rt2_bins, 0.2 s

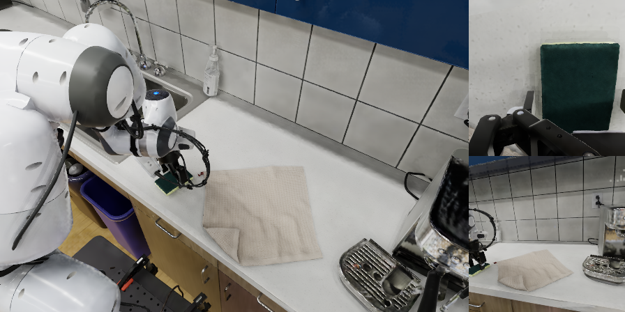R 457 188 13, 0 1 -100, 22 98 1, 88. Camera 2 -362 832, 58 39 -72, 56 -83 0

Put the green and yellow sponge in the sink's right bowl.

0 129 128 126 128 128 128 12
